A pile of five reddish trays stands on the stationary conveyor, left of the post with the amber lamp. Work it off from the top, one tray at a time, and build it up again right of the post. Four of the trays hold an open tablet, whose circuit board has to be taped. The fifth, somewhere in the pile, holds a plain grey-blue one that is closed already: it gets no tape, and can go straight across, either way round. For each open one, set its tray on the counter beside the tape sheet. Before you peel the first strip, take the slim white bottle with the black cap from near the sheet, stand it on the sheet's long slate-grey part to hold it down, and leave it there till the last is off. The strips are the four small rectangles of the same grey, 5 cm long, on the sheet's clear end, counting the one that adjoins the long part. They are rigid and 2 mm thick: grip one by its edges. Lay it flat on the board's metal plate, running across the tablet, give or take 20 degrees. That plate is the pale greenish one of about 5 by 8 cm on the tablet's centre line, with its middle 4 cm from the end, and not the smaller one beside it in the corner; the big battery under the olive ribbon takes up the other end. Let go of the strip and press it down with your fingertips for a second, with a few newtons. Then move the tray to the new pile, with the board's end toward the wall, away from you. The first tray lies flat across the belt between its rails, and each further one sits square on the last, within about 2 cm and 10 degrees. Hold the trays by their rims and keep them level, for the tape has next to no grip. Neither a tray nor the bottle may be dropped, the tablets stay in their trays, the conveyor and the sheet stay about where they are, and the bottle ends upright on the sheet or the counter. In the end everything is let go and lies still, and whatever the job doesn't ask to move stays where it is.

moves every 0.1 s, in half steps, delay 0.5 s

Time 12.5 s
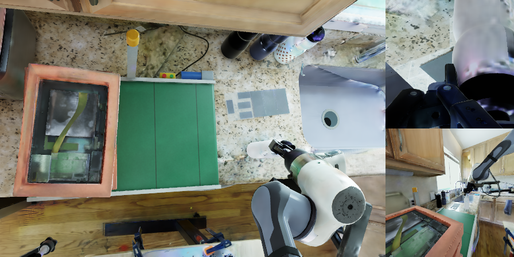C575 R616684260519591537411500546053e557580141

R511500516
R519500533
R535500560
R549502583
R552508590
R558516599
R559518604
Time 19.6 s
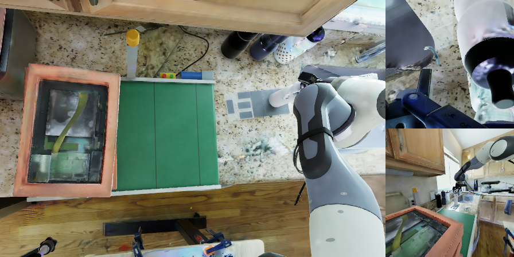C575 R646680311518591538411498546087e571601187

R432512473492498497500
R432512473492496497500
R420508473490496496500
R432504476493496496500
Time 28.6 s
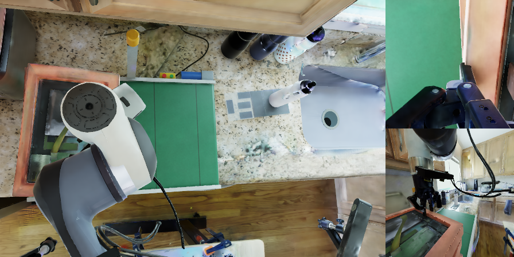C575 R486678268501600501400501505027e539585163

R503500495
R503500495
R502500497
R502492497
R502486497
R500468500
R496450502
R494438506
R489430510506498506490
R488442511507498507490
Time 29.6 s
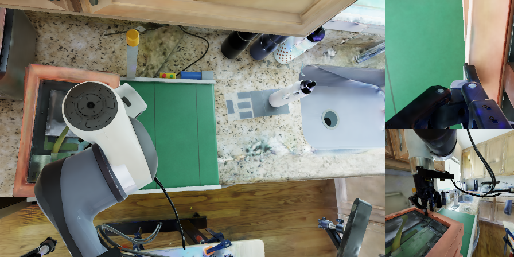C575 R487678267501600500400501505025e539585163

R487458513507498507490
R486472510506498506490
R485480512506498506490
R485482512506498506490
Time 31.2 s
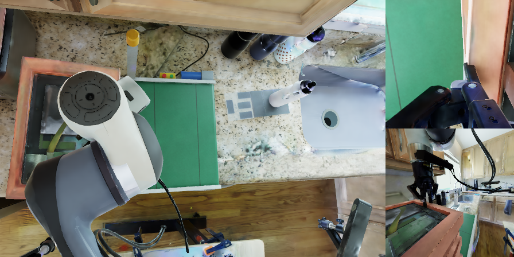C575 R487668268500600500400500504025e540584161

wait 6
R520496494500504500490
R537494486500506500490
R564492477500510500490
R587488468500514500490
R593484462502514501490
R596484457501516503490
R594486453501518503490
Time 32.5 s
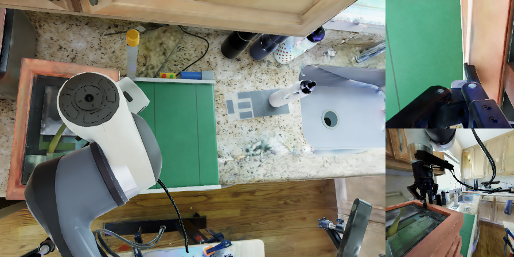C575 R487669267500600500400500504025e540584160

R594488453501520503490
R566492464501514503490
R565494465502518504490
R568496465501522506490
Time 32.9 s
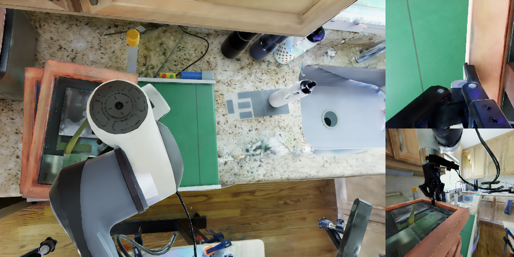C575 R497668265502600500400502510025e542582156

R581496462500528504490
R565494468501524503490
R566492466501528503490
R569492463502532504490
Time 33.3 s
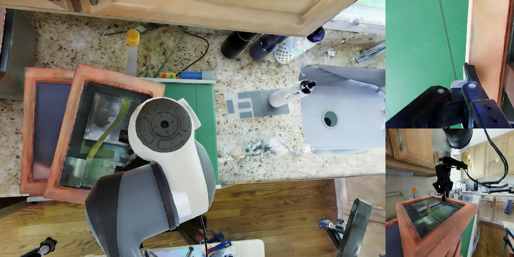C575 R511666260502600499402502518025e546580146

R578494460502536504490
R561494468502528504490
R565494468502528504490
R568496468502530504490
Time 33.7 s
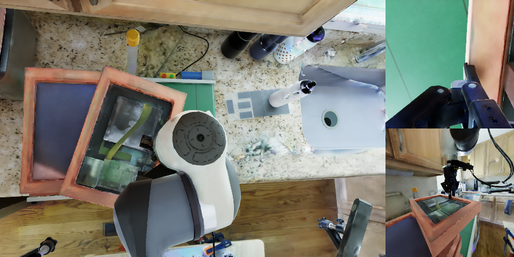C575 R522667255502600499404502529025e548580139

R579498465502534501490
R562498473502528501490
R567500474502528501490
R571504474503530499490
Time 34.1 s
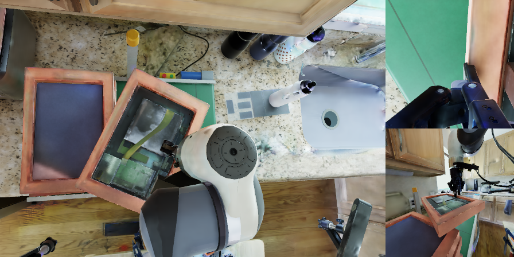C575 R533667250501600499409502542025e549580133

R585508471503534499490
R569506478503526499490
R573508478503526499490
R576512477504526498490
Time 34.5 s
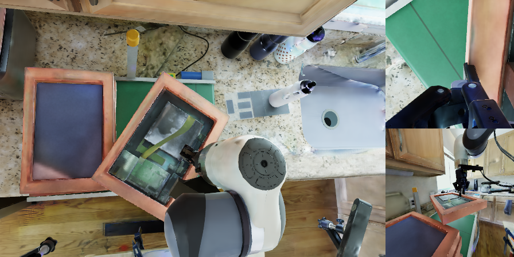C575 R543667246500600499416501554025e550580129

R586518477502530497490
R570512480502524497490
R573516482502524494490
R577518483502526494490
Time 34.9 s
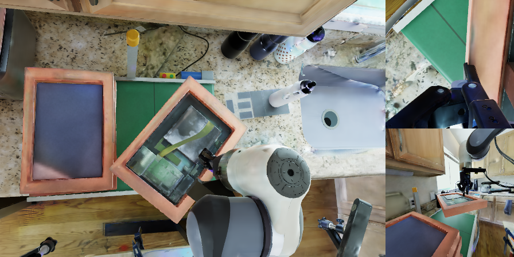C575 R554670243499600498424500565025e550580126

R587522482502528494490
R572516484500522496490
R575518486500522496490
R580522490500526496490
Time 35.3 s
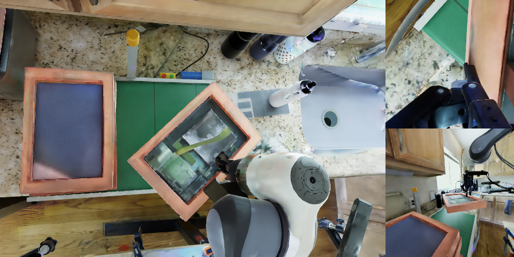C575 R564673240498600499432499573025e550580124

R590528489500528496490
R574524492499522494490
R578528493499524494490
R581530495497526493490
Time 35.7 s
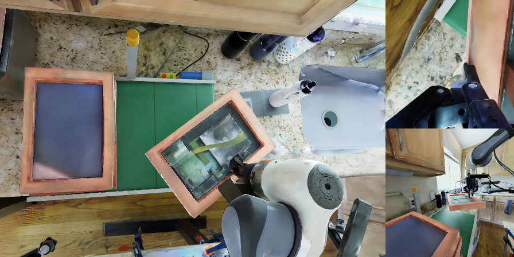C575 R574677238498600499441499581025e550580124

R593534495497530493490
R578528497496522495490
R580530497496524495490
R585530497496526495490
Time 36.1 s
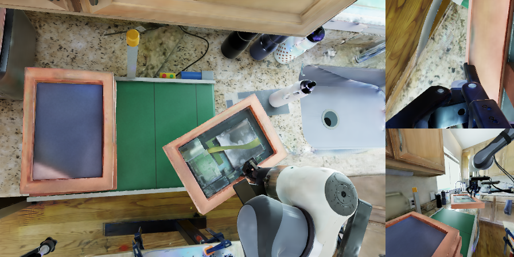C575 R583681236498600501449498586025e551580125

R595532499496530495490
R580524501496522495490
R584526502496524495490
R588528504496526495490
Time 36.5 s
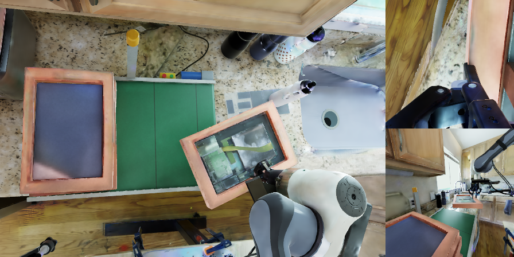C575 R593685234498600501460498592025e552580128

R598532503496530495490
R581524504495522497490
R577536506495520497490
R573548509497522498490
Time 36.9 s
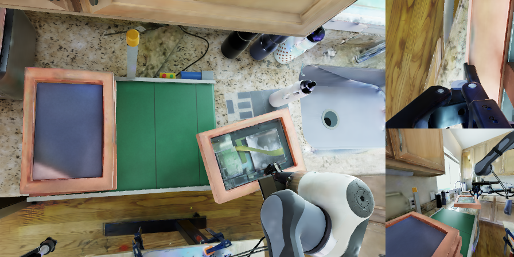C575 R603690232498600501472498596025e554580132

R575562510497524498490
R558550509497518498490
R546560510497514501490
R534570514497512501490
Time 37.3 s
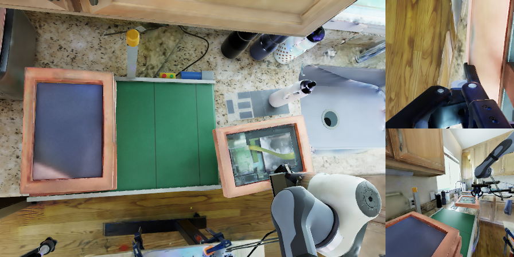C575 R615696231499600501484499599025e557580139

R529576514500510500490
R526564512498508499490
R519560507
R516552505
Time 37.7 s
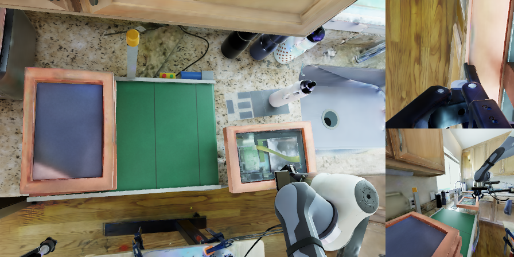C575 R623704230500600500492500600025e560581146

R513544506
R510538506
R508534505
R506526506
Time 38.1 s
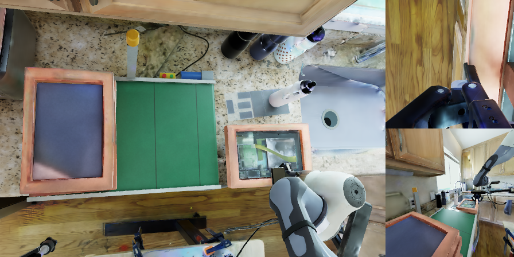C575 R626714231501600500496500600025e564583154

R504524505
R504522505
R503522507
R501524506
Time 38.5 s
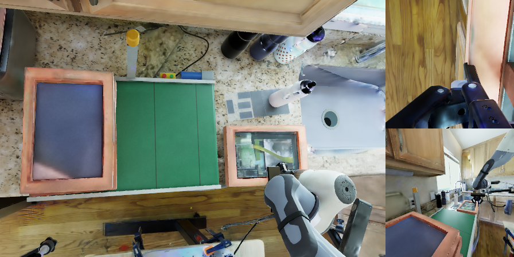C575 R627721231501600499498501600025e566584160

R501520506
R501514506
R501508506
R500506504
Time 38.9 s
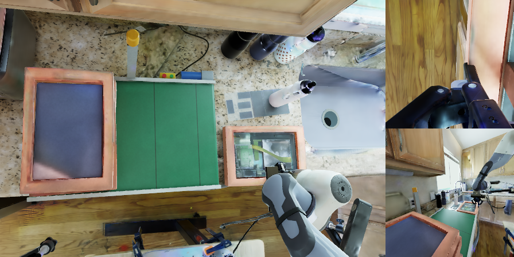C575 R627724231501600499498501600025e566585162

R500506504
R500506504
R502506504
R502504504
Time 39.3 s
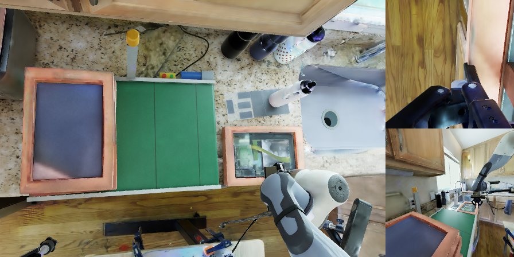C575 R628726231501600500498501600025e567586164

R503504502
R503502502
R503502502
hold
hold
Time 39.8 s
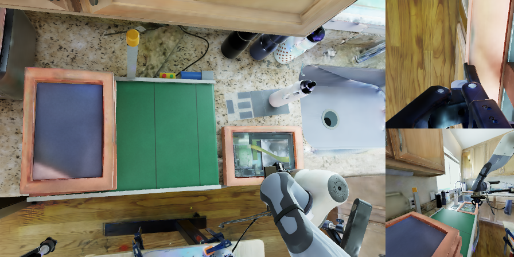C575 R627726231501600500498500600025e567586164

hold
hold
hold
hold
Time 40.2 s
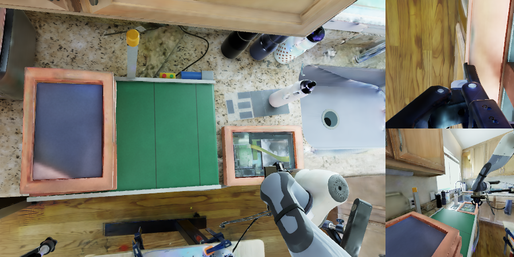C575 R628726232501600500497500600025e567586164

R498500499499500502514
R498500499499500502511
R498500499499500502511
R498500499499500502505
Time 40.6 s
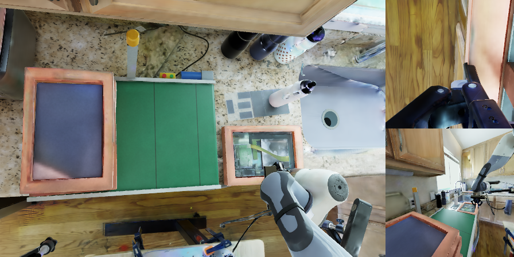C575 R628727232501600500497500600024e567586165

R495504492
R494506491
R495506492
R497504493
